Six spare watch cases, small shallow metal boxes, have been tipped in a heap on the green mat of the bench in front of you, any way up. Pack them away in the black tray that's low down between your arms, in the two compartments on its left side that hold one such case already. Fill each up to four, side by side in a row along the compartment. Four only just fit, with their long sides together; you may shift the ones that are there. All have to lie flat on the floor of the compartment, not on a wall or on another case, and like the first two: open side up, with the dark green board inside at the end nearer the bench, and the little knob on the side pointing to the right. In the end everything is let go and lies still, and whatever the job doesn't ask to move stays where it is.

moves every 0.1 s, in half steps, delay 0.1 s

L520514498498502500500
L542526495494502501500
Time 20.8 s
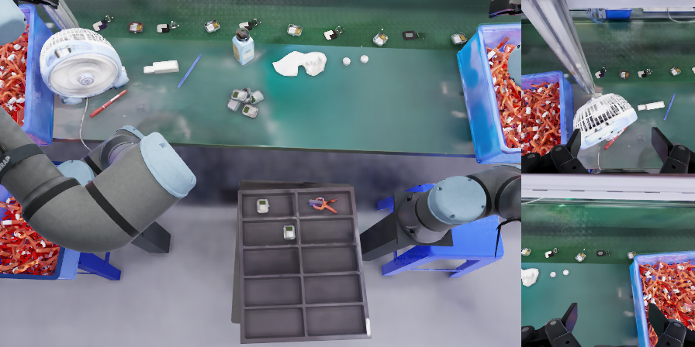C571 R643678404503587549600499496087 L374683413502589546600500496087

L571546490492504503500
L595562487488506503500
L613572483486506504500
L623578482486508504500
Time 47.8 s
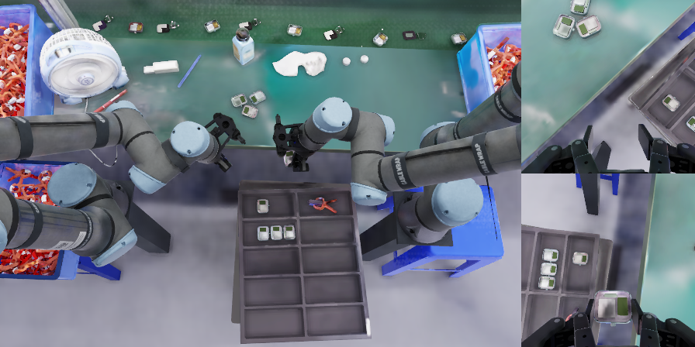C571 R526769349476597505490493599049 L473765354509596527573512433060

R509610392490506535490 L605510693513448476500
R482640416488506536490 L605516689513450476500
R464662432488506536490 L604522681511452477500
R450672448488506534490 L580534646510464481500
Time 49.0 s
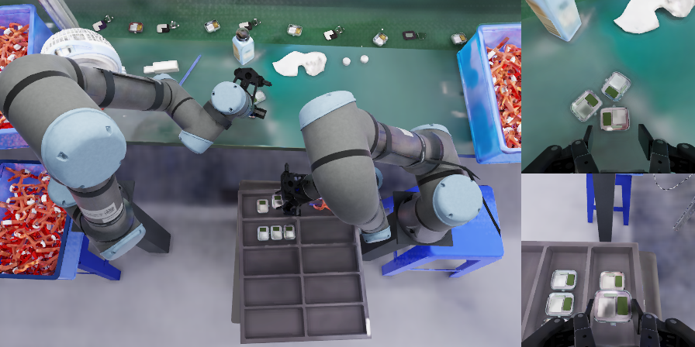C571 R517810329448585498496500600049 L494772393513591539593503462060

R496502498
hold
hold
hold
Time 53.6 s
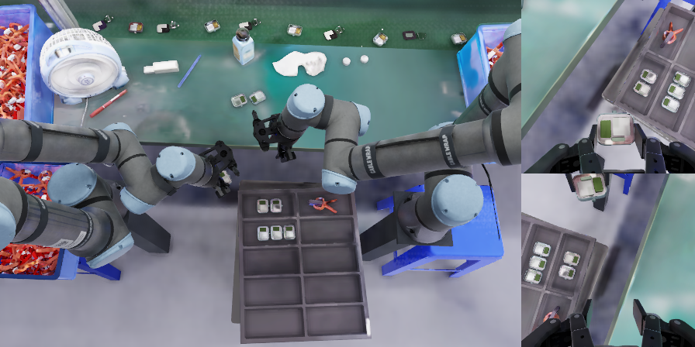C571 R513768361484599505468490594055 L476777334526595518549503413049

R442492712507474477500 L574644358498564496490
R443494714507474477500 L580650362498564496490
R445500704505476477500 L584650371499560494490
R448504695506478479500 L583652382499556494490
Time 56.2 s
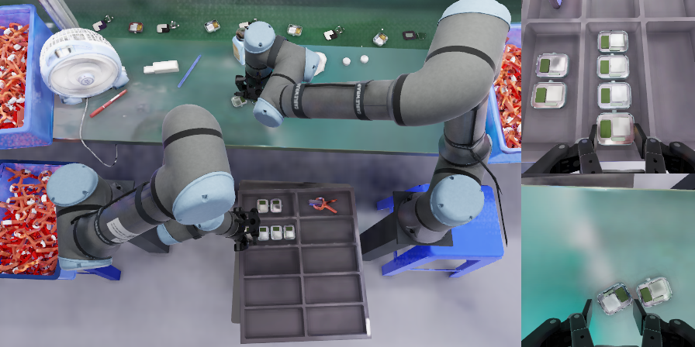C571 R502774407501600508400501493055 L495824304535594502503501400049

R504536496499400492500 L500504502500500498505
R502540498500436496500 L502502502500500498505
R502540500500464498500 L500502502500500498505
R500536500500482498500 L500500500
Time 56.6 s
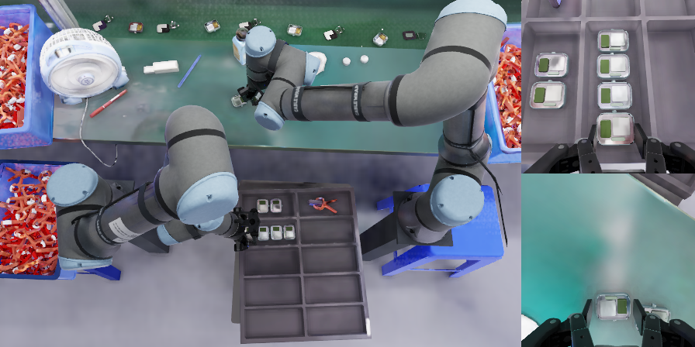C571 R502778407501600508414505450055 L495825304535594502503501400054

R500532500500492500500
R500524500500502500500
R500516500500510502500
R502510500500510500500
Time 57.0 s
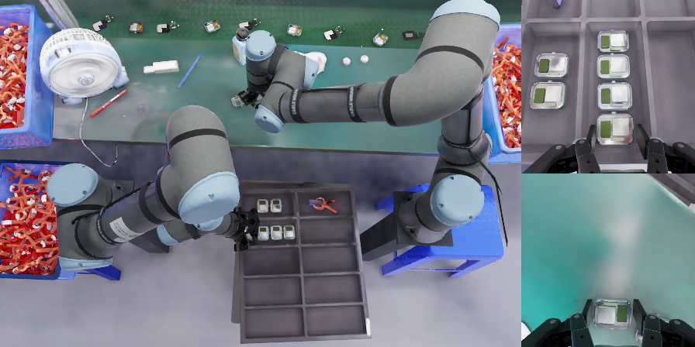C571 R502782407500600508416505445055 L495825304536593502503500400054

R502508500500508500500
R502506500500506500479
R502504500500504500479
R500502500500502500479
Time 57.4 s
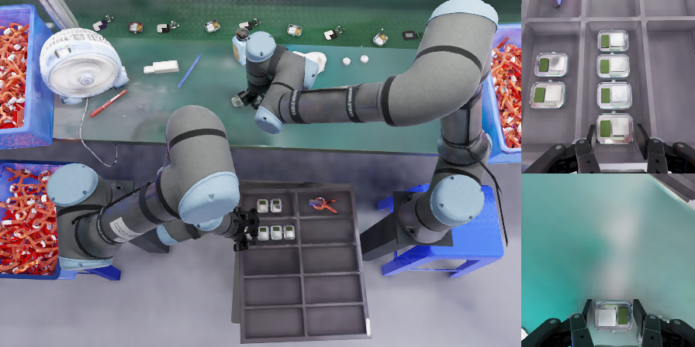C571 R502782407501600508414505448054 L495825304536593502503500400054

hold
R500502500500500500486
R500502500500500500486
R500476498500500500486 L502476500
R500452496 L500450500
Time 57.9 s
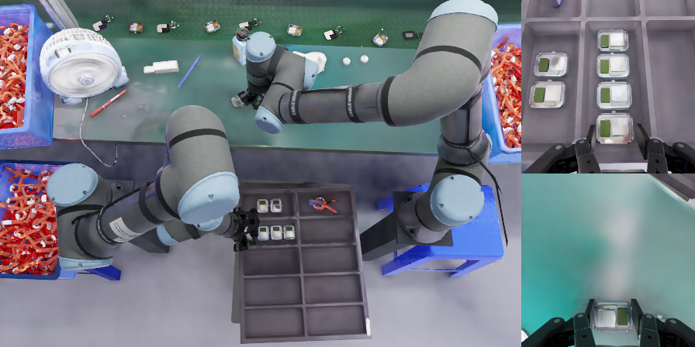C571 R502783407501600508414505449049 L495825304536593501503500400054

R503422488500504500490 L495418507500502502500
R503398477500508502490 L487394514502504502500
R517406438500530504490 L466374540507516507506
R532424398499552506490 L445360563511528511506
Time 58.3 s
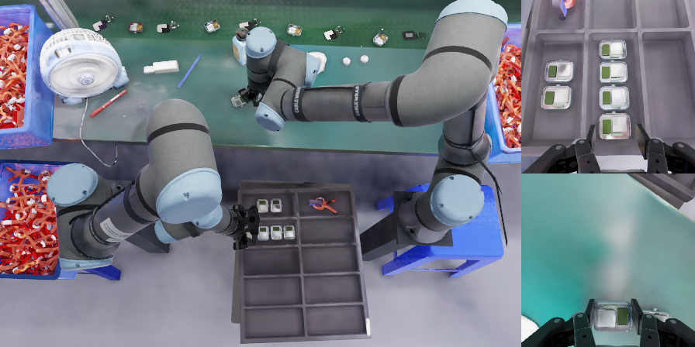C571 R503776406501600508413505451049 L495816305535594502502501400054

R548450357499574506490 L425354585516538514506
R560470328497590506490 L409350601518546516506
R566484309497600506490 L402350610518550516500
R571490300497606508490 L396352613518554518500
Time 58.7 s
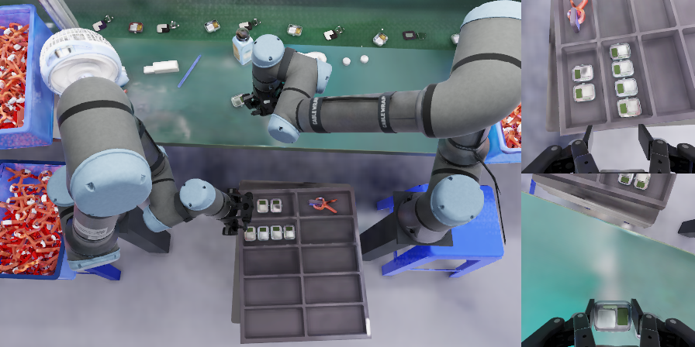C571 R508769391501600507403503476049 L487799314531595503488507401060

R573494296497610508490 L401358618518556518500
R574496294497612508490 L408366624516556518500
R571504298497612506490 L425380634516556518500
R570512305497612506490 L444392643516556518500
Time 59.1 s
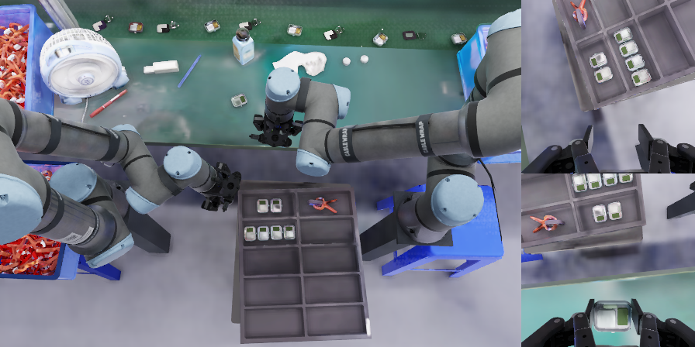C571 R516768367501600506402500522049 L476781329524597504466512407060

R560536324497612506490 L468414657514556520500
R552558341496612504490 L488430671514556520500
R537592367496612504490 L512452684513556521500
R525618388495612505490 L531468696511556521500
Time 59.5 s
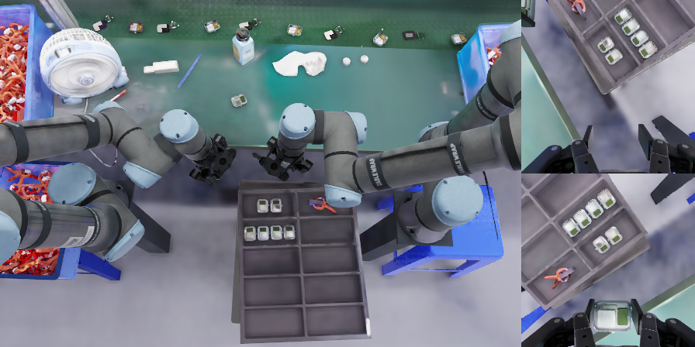C571 R524772345501600504423498564049 L472770347517598505444514418060

R512652414495612505490 L544480704511556521500
R504676433496612502490 L553490709509556521500
R498688450496604502490 L559494711509558521500
R495692460496596500490 L561496712507558521500
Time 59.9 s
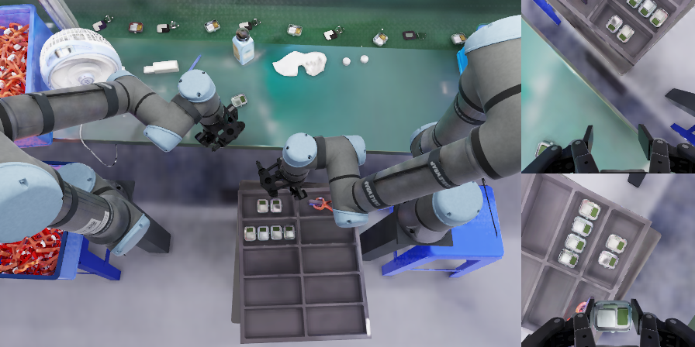C571 R525789334501600502461498592049 L476767371510599507425512434060

R497664472498570500490 L558502703507554521500
R498636480498548500490 L555508693504552520500
R499592488498526500490 L541524646504538516500
R499556494500514500490 L528540603501526510500
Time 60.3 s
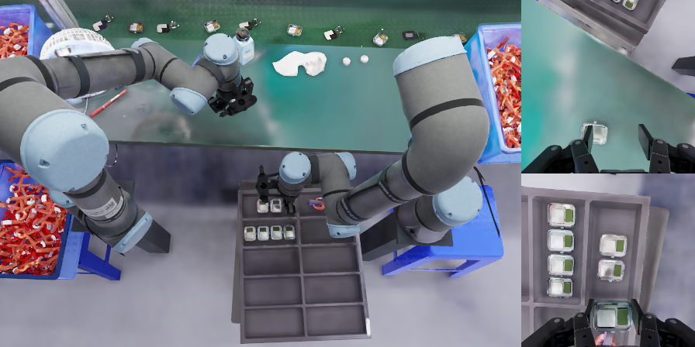C571 R525810330501600501492499600049 L484767395503600508412507454060

R500530496 L515536563501516506500
R500514498 L508528535500508504500
R500504498 L504518520
R498502498 L501510510
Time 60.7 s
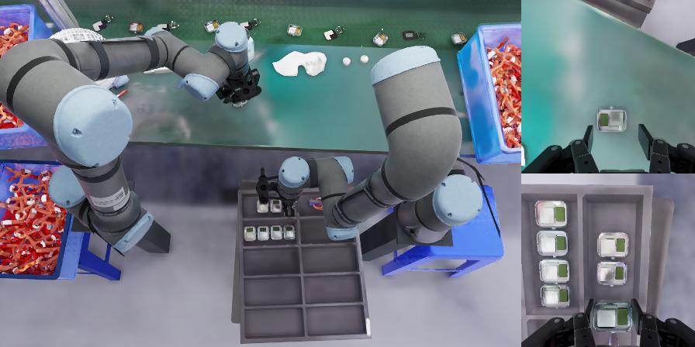C571 R525815329501600501497499600049 L486770404501600508408504461060

L501506506
L500504504
hold
hold
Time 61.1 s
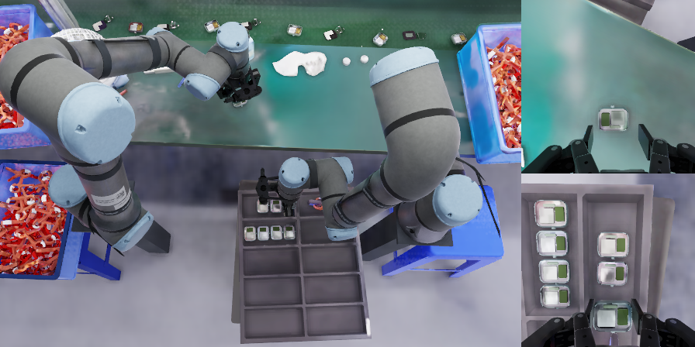C571 R525815329501600501497499600049 L486771405500600508408503462060

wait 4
R502512500 L500514500
R502526500498500502490 L500528500
R502542500 L500542502
R504554502 L498554502
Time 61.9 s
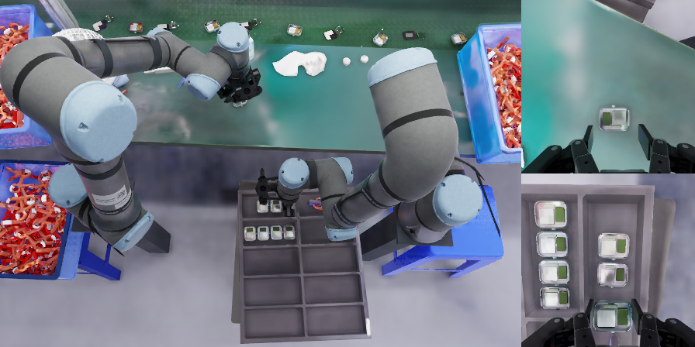C571 R525816329501600501497499600049 L486772406500600509408503462060

R504552502 L498554502
R504548502 L498550502
R502538502 L500542500
R502530502 L500534500
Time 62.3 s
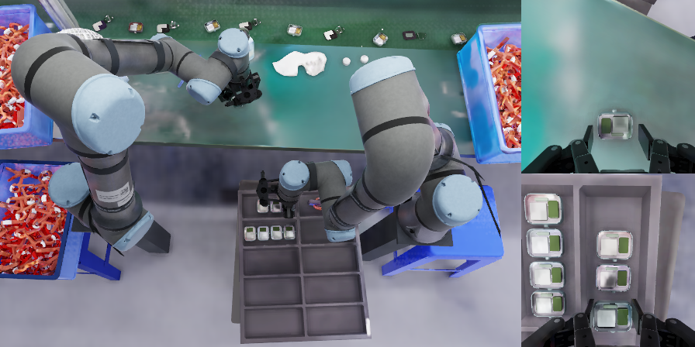C571 R525822329500600500497500600049 L486778406500600509408503462060

R502520502 L500524498
R502514500 L500518498
R500510500500500502514 L500512498
R500506500500500502506 L500508498
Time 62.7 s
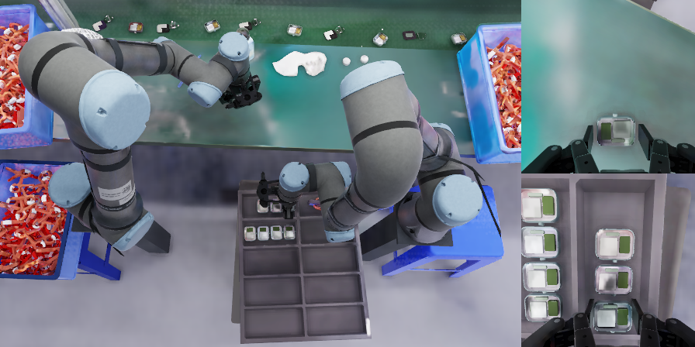C571 R525825329500600500497500600049 L487782406500600509408503462060

R500504500500500502506 L500506498500502500474
R502504500500500500506 L500504498500502500474
L500502498500502500474
L500502498
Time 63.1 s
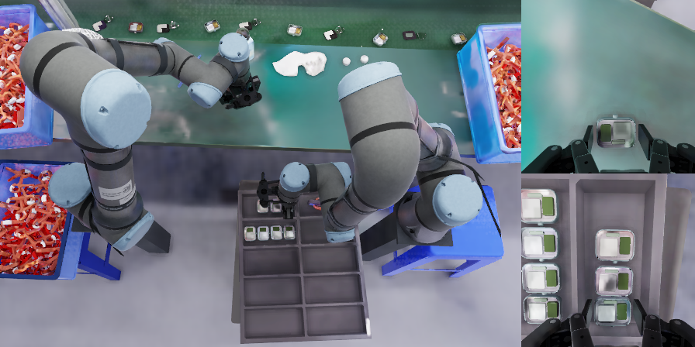C571 R525825329499600500496500600055 L487782406500600509408503462055

L500500498500500500485
L500500498500500500485
L500500498500500500485
R500474500
R500448500
R504410502
R506382503
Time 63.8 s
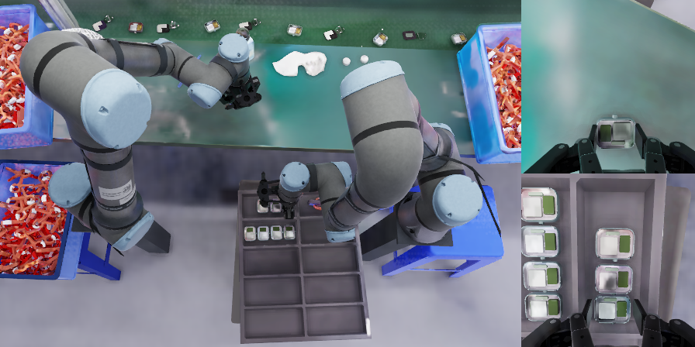C571 R525823329500600500496500600055 L486782406500600509407504463049

R523350509 L500476498
R538326516 L500454496
R553308522 L499426488498498500490
R564298527 L502402484500494498490
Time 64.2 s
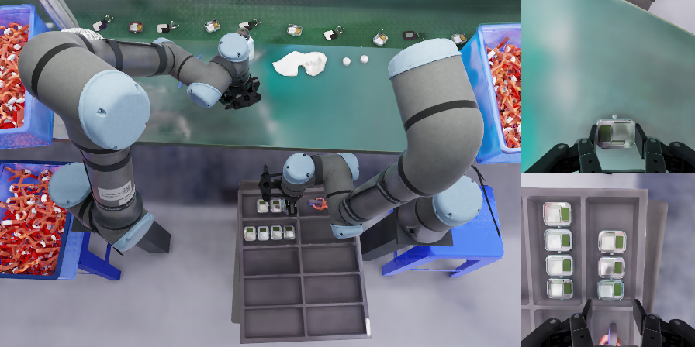C571 R527807330500600500497500600055 L486781405500600508407503463049

R575300536 L505410443500482496490
R581304541 L507424407498470496490
R587324552 L510448364497456494490
R592342560 L512470329495446495490
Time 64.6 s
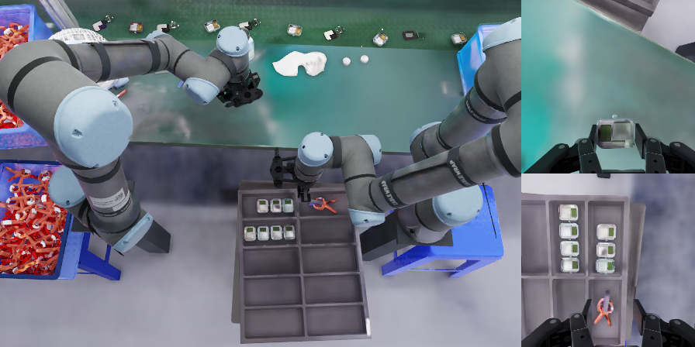C571 R535783334500600500497500600055 L487771400500600508410504457049

R591366570 L512484309495440495490
R592386578 L513492299495436493490
R595406588 L512496293495434495490
R598420595 L514498291495434495490
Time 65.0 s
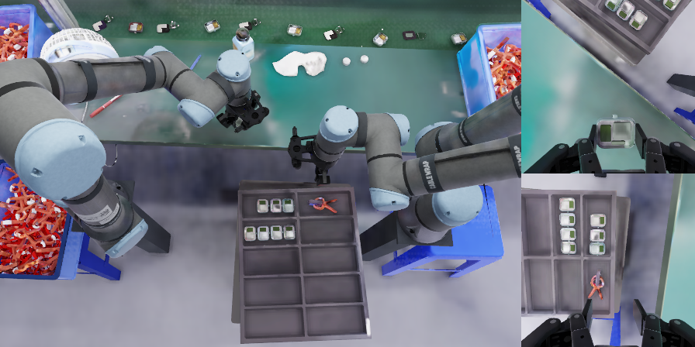C571 R546766342500600500497500600055 L488768378501600506423505437049

R603430603 L513510299495432495490
R603438609 L514522307495432495490
R592448598 L514546327495432495490
R580456583 L516566345495432495490
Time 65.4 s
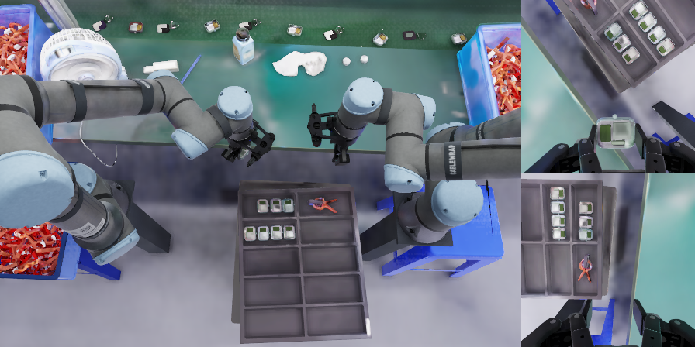C571 R558758354500600500497500600055 L490770354502600504443505418049

R555470558 L519598371493432495490
R536480536 L519626391493432495490
R520488520 L520654411494432497490
R509492511 L520674427494434497490
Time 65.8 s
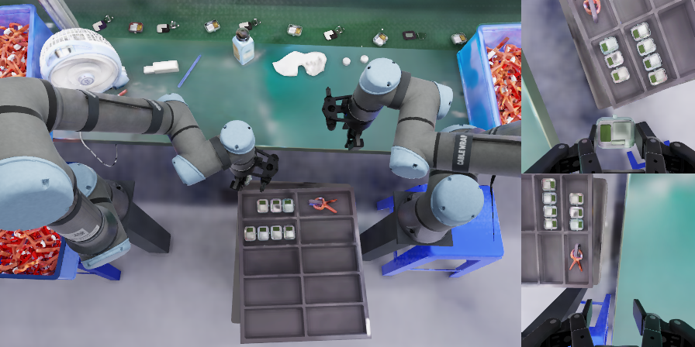C571 R565754362500600500497500600055 L492780337503600503468504405049

R505494505 L519682441494438497490
R502496504 L518684452494444497490
L514656466496458498490
L510628479496472498490
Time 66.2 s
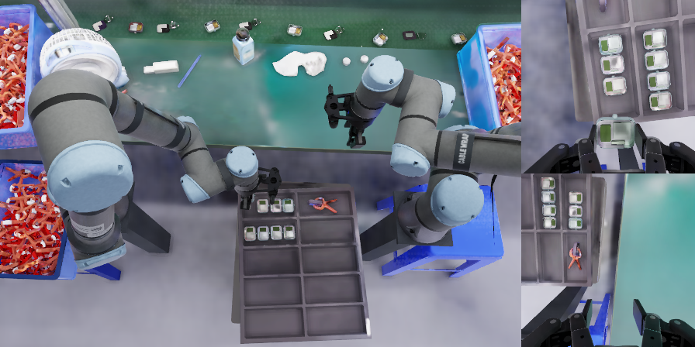C571 R566753363500600500496500600055 L495801330503600501494501400049

L507586487498484500490
L503552494500492500490
L504526498
L504512500
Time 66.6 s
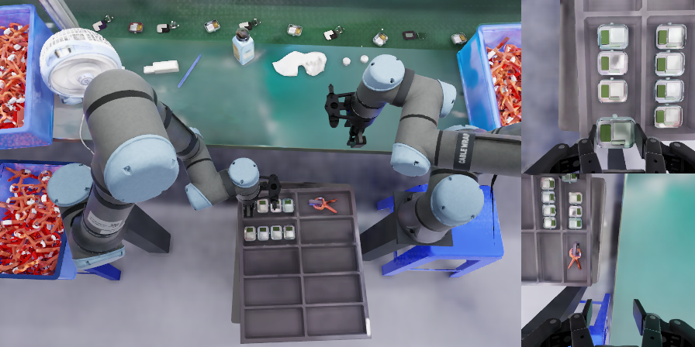C571 R566753363499600500496500600055 L495814328503600500503500400049

L504504502
L504500502
L504500502
hold
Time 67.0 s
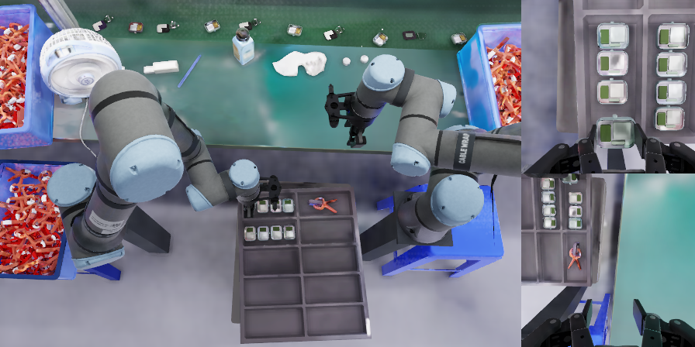C571 R566753363499600500496500600055 L495815327503600501503500400049

hold
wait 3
L498512500
L496526500
L496542500
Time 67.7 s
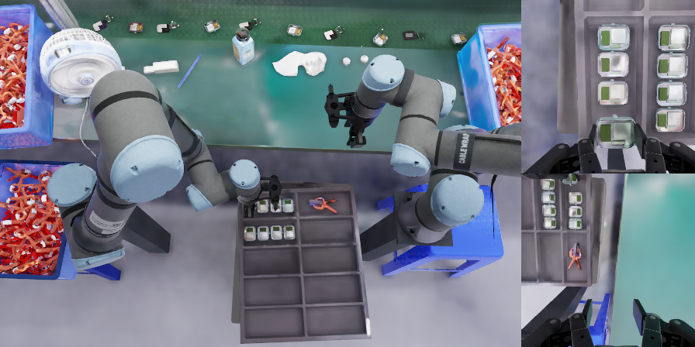C571 R566753363499600500496500600055 L496815328504600501503501400049

L496552500
L496550500
L498546500
L498536500
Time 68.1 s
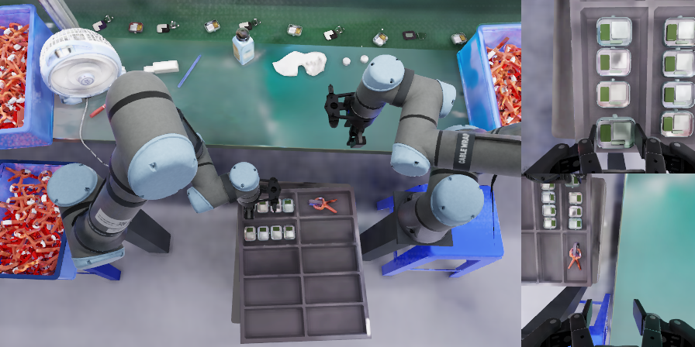C571 R566753363499600500496500600055 L495821328504600501503501400049

L500530500
L500520502
L500514502
L500510502498500500514
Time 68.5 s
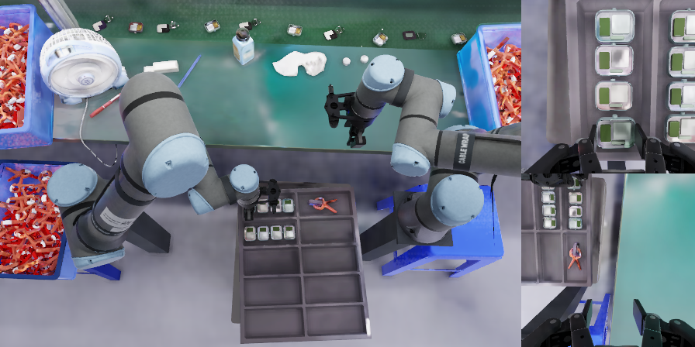C571 R566753363499600500496500600055 L495824328504600501503501400049

L500506500498500500505
L500504500498500500505
L500502500500500500505
hold
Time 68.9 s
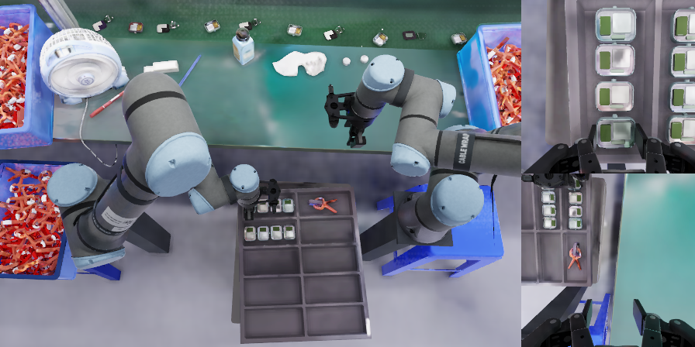C571 R566753363499600500496500600055 L495825328503600500503500400054

hold
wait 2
L500476500
L500452500
L498412500
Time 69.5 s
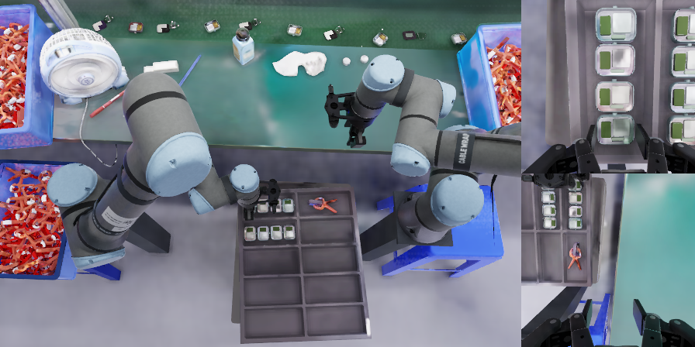C571 R566753363499600500496500600055 L495825328503600500503500400054

L498380498
L498354498
L498336498
L498354498
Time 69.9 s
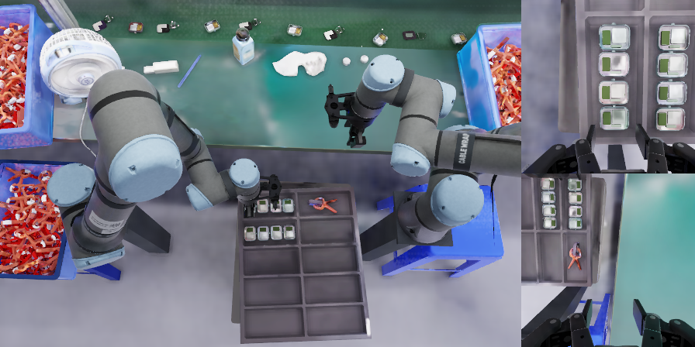C571 R566753363499600500496500600055 L496812328503600501503501400054

L496374498
L498414500
L498446500
L500470500
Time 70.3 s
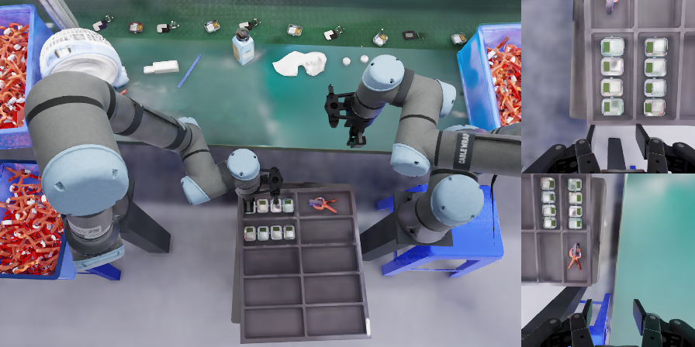C571 R566753363499600500496500600055 L495797328503600501503500400054

L500484500
L500492500
L500496500
hold
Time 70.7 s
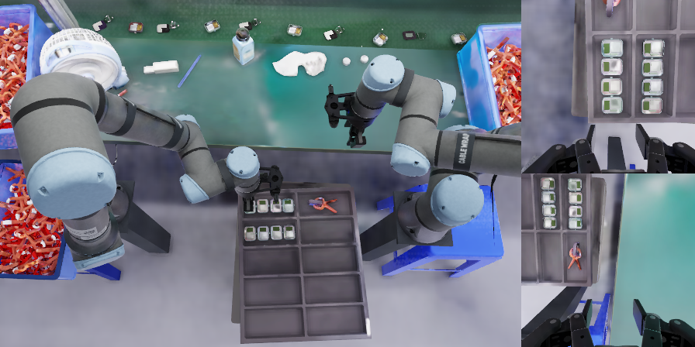C571 R566753363499600500496500600055 L495794328503600501503500400054

hold
hold
hold
hold
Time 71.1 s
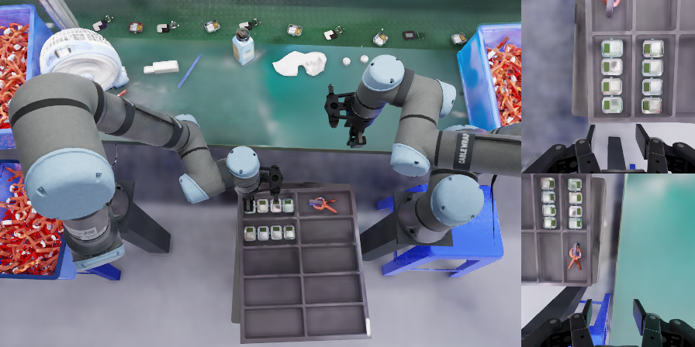C571 R566753363499600500496500600055 L495794328503600501503500400054

hold
hold
hold
hold
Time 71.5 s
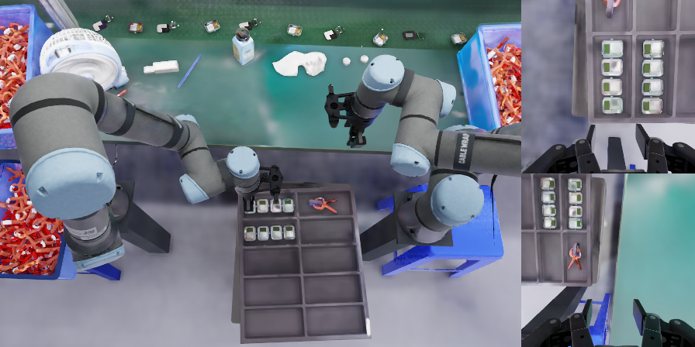C571 R566753363499600500496500600055 L495794328504600501503501400054

hold
hold
hold
hold
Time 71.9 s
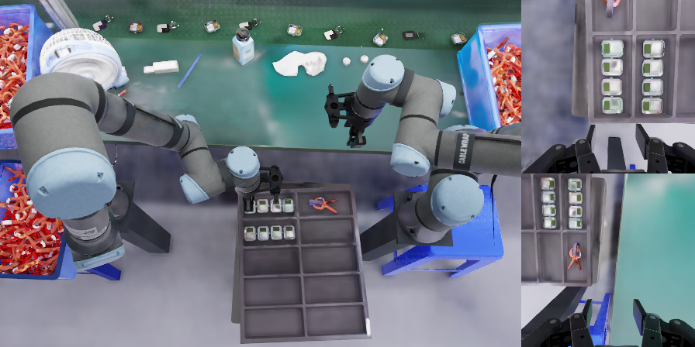C571 R566753363499600500496500600055 L495794328503600501503501400054

done
